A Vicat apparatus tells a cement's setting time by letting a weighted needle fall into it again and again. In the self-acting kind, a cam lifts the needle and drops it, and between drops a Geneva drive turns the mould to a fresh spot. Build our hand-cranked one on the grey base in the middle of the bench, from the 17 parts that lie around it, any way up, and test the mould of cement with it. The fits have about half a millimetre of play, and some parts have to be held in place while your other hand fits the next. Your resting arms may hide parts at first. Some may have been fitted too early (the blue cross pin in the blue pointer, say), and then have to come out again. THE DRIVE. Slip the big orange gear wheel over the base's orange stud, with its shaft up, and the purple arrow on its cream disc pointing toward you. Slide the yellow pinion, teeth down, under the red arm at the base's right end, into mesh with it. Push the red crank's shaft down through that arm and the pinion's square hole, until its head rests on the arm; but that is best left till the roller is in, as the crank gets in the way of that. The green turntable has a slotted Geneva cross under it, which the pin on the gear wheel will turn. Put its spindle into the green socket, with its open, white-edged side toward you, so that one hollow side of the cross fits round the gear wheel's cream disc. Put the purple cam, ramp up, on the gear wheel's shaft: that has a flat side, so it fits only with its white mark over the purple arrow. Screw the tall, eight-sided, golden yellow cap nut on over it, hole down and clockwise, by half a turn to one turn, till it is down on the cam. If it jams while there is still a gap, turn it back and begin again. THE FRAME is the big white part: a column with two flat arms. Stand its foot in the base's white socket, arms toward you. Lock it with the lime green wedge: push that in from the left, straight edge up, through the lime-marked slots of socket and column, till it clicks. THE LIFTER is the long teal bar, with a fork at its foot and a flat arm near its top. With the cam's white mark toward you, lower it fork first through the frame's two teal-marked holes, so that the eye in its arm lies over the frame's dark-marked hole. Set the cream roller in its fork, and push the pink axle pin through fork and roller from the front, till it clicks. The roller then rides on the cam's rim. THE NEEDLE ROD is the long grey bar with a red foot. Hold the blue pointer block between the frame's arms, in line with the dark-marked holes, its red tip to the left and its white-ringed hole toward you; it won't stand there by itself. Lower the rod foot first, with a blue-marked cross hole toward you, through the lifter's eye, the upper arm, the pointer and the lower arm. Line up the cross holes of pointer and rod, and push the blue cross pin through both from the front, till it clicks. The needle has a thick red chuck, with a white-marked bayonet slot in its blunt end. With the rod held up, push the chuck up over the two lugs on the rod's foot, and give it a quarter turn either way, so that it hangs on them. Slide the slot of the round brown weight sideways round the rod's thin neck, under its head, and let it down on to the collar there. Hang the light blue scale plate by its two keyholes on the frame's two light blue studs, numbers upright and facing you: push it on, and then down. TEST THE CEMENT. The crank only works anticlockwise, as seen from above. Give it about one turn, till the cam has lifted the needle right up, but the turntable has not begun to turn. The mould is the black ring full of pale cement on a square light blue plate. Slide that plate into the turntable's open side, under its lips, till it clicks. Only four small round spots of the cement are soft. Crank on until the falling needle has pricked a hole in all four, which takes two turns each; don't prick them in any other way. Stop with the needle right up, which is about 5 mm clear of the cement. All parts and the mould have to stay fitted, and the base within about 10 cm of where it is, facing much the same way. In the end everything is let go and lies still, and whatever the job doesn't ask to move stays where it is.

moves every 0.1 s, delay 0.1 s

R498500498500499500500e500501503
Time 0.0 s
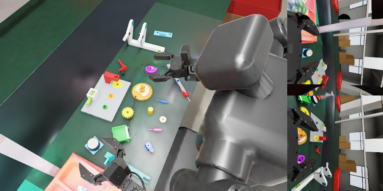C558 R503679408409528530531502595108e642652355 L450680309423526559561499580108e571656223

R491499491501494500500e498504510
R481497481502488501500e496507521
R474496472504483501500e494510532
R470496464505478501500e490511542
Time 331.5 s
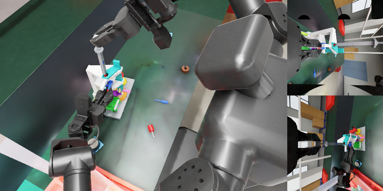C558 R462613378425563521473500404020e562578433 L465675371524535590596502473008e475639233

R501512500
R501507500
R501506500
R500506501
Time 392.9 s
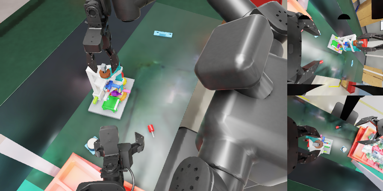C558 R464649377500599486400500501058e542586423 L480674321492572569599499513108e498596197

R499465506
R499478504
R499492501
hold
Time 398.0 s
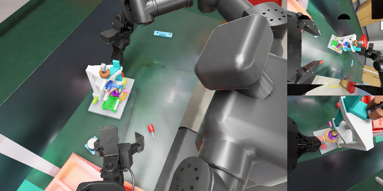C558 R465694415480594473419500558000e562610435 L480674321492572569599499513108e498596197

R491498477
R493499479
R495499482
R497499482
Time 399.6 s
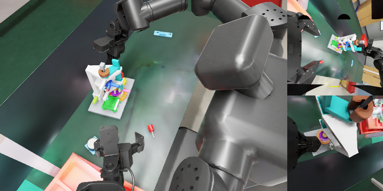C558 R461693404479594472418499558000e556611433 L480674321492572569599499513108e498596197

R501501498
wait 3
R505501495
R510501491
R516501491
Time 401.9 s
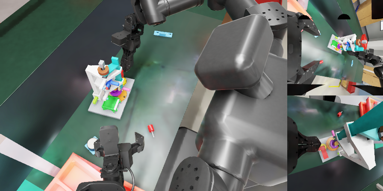C558 R479694412483594469417504556000e573609439 L480674321492572569599499513108e498596197

R493497517503501503500
R491497517502502502500
R489498516502502501500
R488498514503501502500
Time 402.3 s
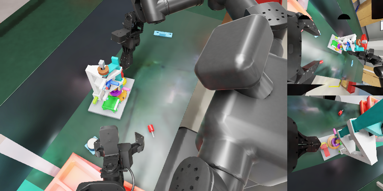C558 R478694414483594469418504557000e573609439 L480674321492572569599499513108e498596197

R489497514503501502500
R492497511502501502500
R493496509502501502500
R494496508503501502500
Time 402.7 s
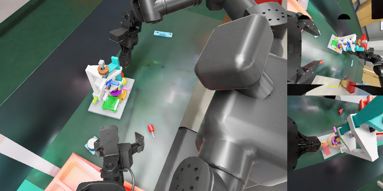C558 R476694416483594469418503557000e571610438 L480674321492572569599499513108e498596197

R495496508503501502500
R494496508502501502500e502503500
R495496508
R497498504
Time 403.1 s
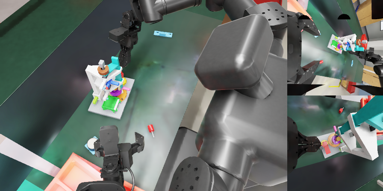C558 R476694417482594471418502557000e571610438 L480674321492572569599499513108e498596197

R498498503
R499499502
R499499502
hold
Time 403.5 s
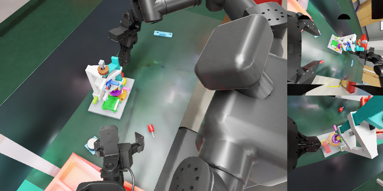C558 R475693418481594472418501558000e571610438 L480674321492572569599499513108e498596197

hold
hold
hold
R503494501
R505488502
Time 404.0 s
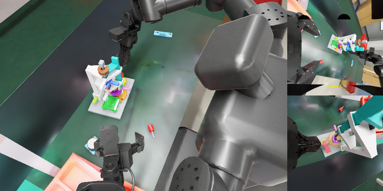C558 R475693418481594471418501558000e572610438 L480674321492572569599499513108e498596197

R505475504
R504466505
R505459510
R508457513
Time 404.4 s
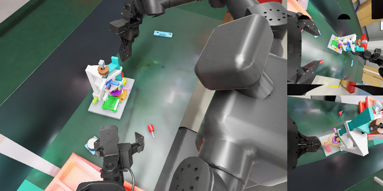C558 R478681420482594471418502557000e575606439 L480674321492572569599499513108e498596197

R504474510
R500491504
hold
hold
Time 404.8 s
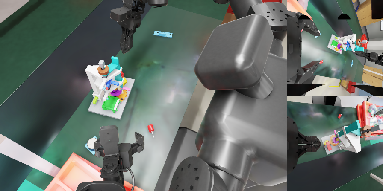C558 R479674422481594472418501558000e579603440 L480674321492572569599499513108e496599198

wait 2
R513501503497505504540 L508509506493500497460
R524500505494511508540 L516517513485499494460
R532501508492513508540 L518514520483500495460
R532501506492513508540 L515512520484501495461
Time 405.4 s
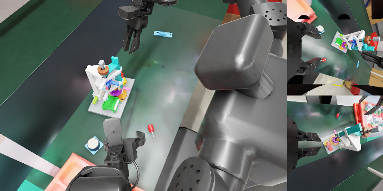C558 R485674424471590469424498566030e589603441 L485680323496582557599494515079e488609205

R532501507492513509540 L515513521484501494477
R532501507492513509540 L514516520483500494486
R533502507492513508540 L516518519483500494495
R533503506492513508534 L516520517482499494500
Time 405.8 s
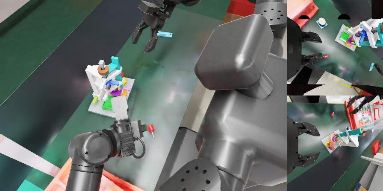C558 R498673427450580466440497580085e614600437 L494687331505595532598489518049e471629234

R533504506492513508522 L517520516481499493500
R534504506492513507511 L516521516481499494500
R522504504495508503500 L515521516482499495500
R509503501498503500500 L516520515482499494500
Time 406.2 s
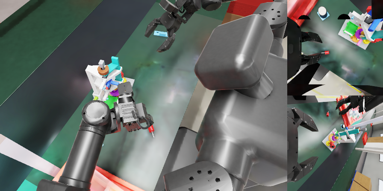C558 R509674430437571468454500589108e628597430 L502695338515599506596484522048e464629257

R500500498 L508512508489499497500e493480535
L505512507491499498500e495477530
L505512507489500498500
L509513508490500497500
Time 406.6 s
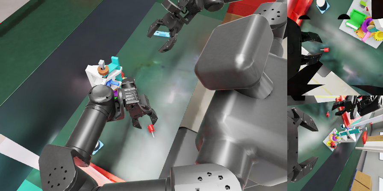C558 R509674429437571468454500589108e630596430 L507700342521597490595482526048e463624272

L503509504494499499500
L501508501e499487511
L501509500e498486508
L499509498
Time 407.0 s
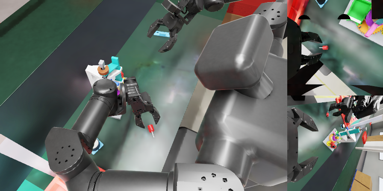C558 R509674429437571468455500589108e630596430 L508704343523596486594482528048e464622279

L502508498499501500500
L504507499
L503508500499500500500
L503508499
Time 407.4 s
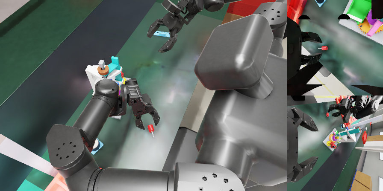C558 R509674429437571468455500589108e630596430 L509707342522596484595482527048e464622280

L502505500
L501502500
hold
hold
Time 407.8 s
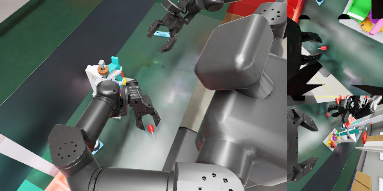C558 R509674429437571468455500589108e630596430 L509708342522596484595483528048e464624281

hold
L502508499499499499500
L503514498
L503513497
L503509498
L502508499500499500500
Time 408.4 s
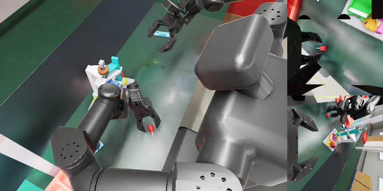C558 R509674429437571468455500589108e630596430 L510712342523596484594482528048e465626281

L502508499
L502508498
L501505499
L501505499
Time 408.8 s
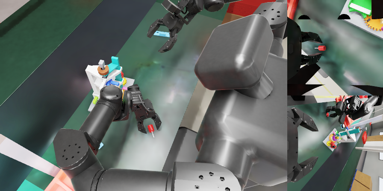C558 R509674429437571468455500589108e630596430 L511715341523596484594482529048e466628280

L501506499
L502505499
L501503499
hold
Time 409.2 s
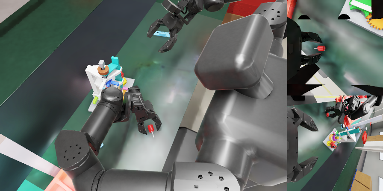C558 R509674429437571468455500589108e630596430 L511717341523596484594482529048e466629280

hold
hold
L499500500500500500460
L500500500500500500460
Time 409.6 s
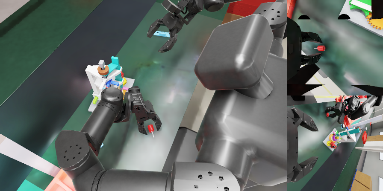C558 R509674429437571468455500589108e630596430 L511717341523596484594482529044e466629280

L500500500500500500461
L500500500500500500476
L500500500500500500476
L500500500500500500476
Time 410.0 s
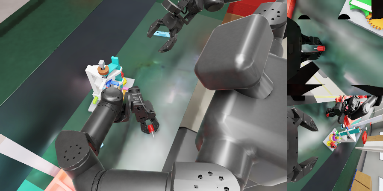C558 R509674429437571468455500589108e630596430 L511717341523596484594482529025e466628280

L500490500
L500480500
L498475501
L498475501
L498484501
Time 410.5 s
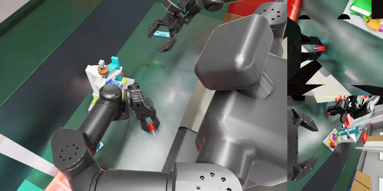C558 R509674429437571468455500589108e630596430 L511709341524596483594482530025e464625279

L499494501
hold
hold
hold
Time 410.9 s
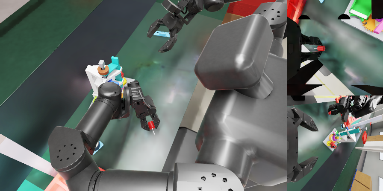C558 R509674429437571468455500589107e630596430 L511707341523596484594482529025e463623277

hold
L492498505506498505490
L486497509513495509490
L486495510515495509490
L489495509515496508490
L489495510515495509490
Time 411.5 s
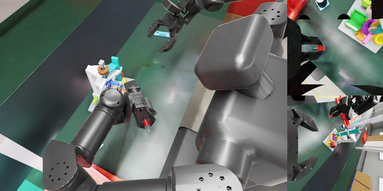C558 R509674429437571468455500589108e630596430 L504707344511599502594489533025e463624269

L489495509515495509490
L489495509515496509490
L488495508515495508490
L489495508515495508490
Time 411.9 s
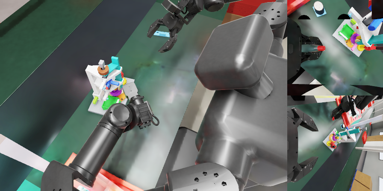C558 R509674429437571468455500589108e630596430 L496704349493596527592496539025e464628255

L489496508515495509490
L490496508514496509490
L490497507514496508490
L489498508514495508490
